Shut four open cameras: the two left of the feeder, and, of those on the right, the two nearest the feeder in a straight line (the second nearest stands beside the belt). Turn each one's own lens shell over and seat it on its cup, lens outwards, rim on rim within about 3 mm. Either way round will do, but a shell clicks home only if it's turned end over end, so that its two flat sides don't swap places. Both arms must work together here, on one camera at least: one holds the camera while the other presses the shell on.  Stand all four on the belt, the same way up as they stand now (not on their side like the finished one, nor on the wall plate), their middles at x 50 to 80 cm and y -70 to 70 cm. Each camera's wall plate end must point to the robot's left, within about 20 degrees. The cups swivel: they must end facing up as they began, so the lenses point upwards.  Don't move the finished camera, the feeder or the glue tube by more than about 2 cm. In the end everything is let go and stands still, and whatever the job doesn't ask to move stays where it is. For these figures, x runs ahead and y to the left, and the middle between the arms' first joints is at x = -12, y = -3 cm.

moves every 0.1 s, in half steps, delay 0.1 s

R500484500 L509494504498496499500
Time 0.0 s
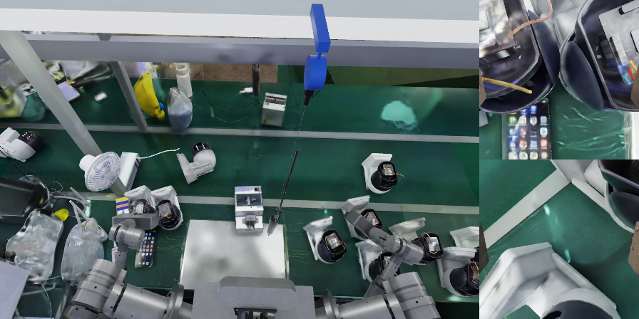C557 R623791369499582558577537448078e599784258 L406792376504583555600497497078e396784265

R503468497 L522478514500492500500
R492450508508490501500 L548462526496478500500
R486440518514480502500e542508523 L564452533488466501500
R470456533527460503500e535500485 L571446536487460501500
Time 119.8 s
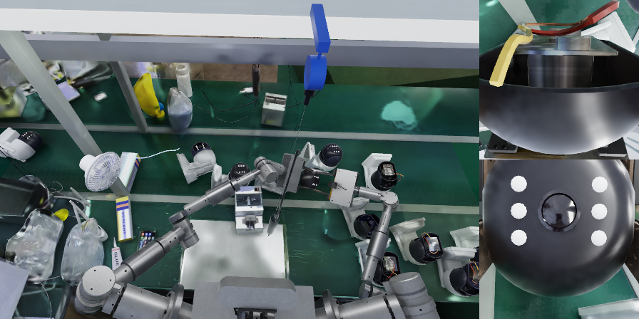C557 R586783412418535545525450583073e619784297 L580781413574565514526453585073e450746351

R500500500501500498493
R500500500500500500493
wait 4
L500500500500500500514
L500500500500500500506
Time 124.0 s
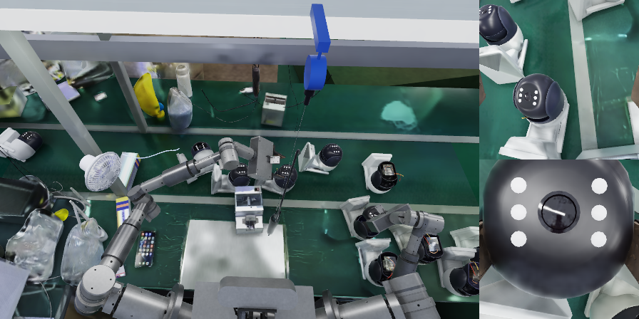C557 R648789371512592537589473537073e636783278 L546748407571569513491527404079e414731368

hold
R503512497500500500504
R507524494
R504522495500500500490
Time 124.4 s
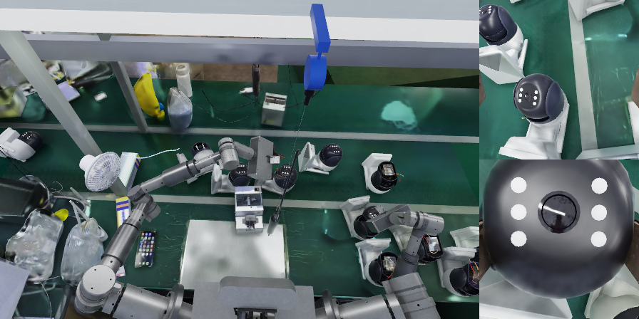C557 R649791370513592537589473537073e636783277 L546748407571569513491527404079e414731368

R502516496
R495510498500500500504
R489508495
R487506494500500500490
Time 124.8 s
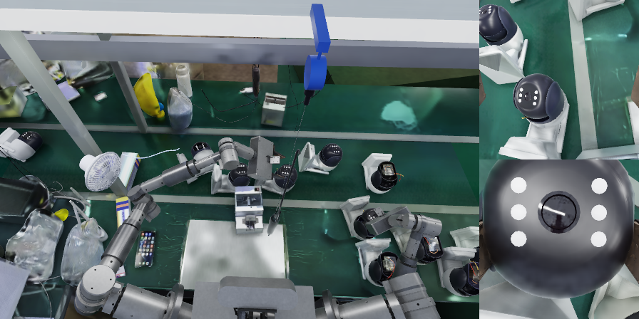C557 R648794370512592537589473537073e634784274 L547748407571569513490527404079e414731368

R485506493
R491508496499500502504
R496512498
R503514499497500512490
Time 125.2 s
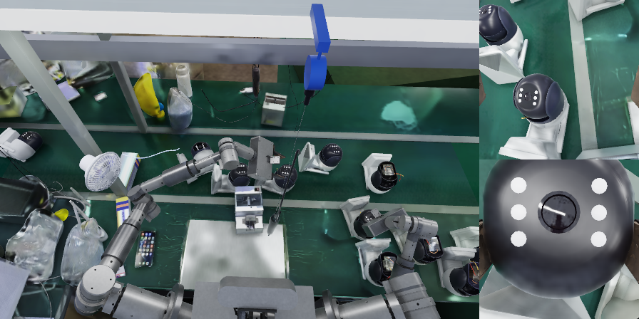C557 R646795369512592537589473538073e633784273 L547748407571569513490527404079e414731368

R507514499493502521490
R510512502491502520504
R508512506492502518500
R509510504496502514490
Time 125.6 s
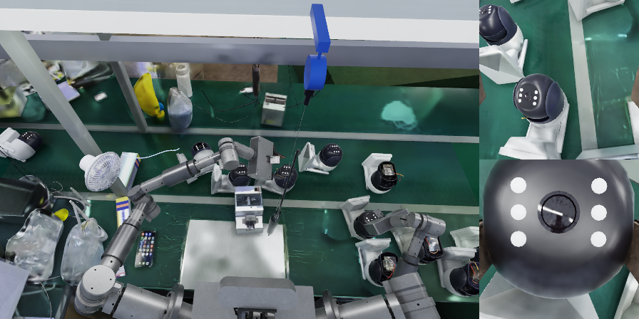C557 R647799369499595531592489537073e633784276 L547748407571569513490527404079e414731368

R507508503498500510490
R504504502498500505514
R500500500499500502506
hold
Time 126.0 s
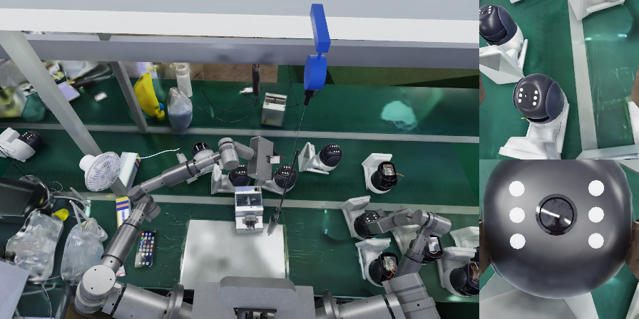C557 R648800369494595530593494537078e634784278 L547748407571569513490527404079e414731368

hold
hold
hold
R499492502
R499482502
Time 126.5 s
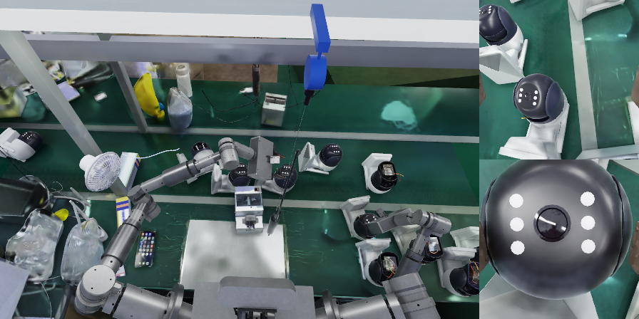C557 R648800369494595530593494537078e635784279 L547748407571569513490527404079e414731368

R495464506
R491452509
R491464516
R492482518
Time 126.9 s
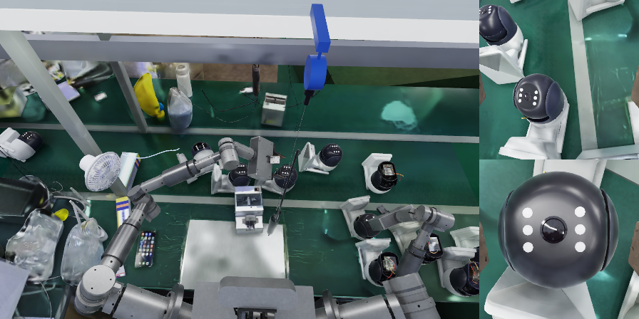C557 R647792371494595530593494537078e637783284 L547748407571569513490527404079e414731368

R495492511
R498498504
hold
hold
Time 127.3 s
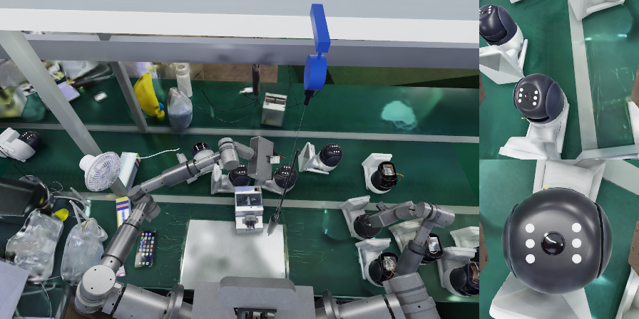C557 R646791372494595530593494537078e637782286 L547748407571569513490527404079e414731368

R497512501499500497460
R494524504501498494460
R494530504502496495468
R495534502502498496485
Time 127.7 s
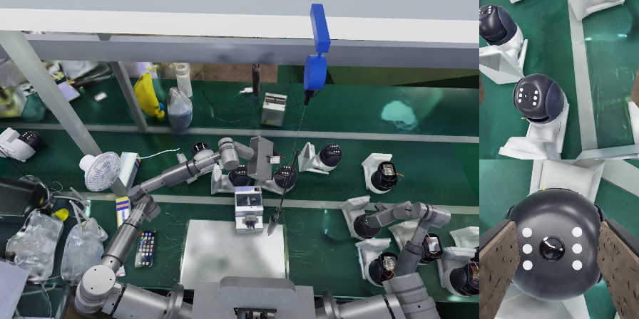C557 R645794373497595531592491538035e636783284 L547748407571569513490527404079e414731368

R498528499501500498493
R501520498
R501512498
R501510498
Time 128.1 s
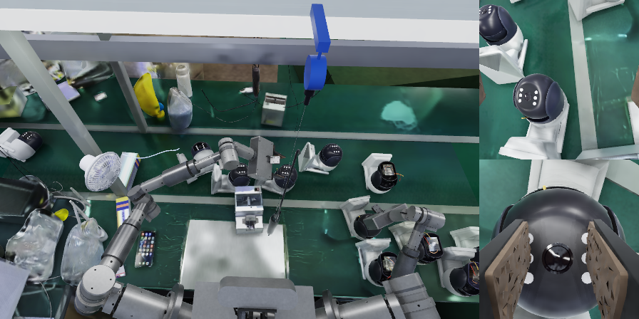C557 R645798374498595532592489538029e635784280 L547748407571569513490527404079e414731368

R500506500
R501504498
R503504499
R503504499
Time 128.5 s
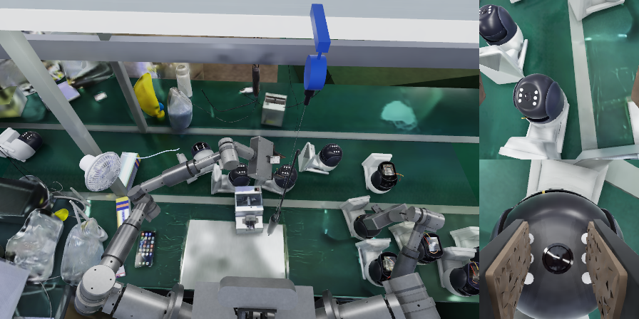C557 R645798374497594533592489538029e635784280 L547748407571569513490527404079e414731368

R501504498
hold
R503502499
R503502499
R502504495
R504502491
R505502489
R506502487
R505494489
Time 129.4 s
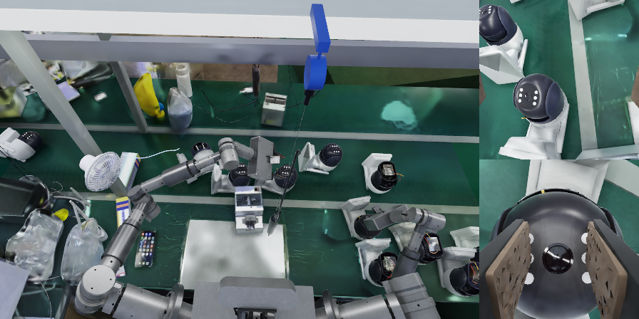C557 R646798373497594533592489538029e635784279 L547748407571569513490527404079e414731368

R503486493
R499478502499508502535
R498472510500518504535
R498480523503540508518
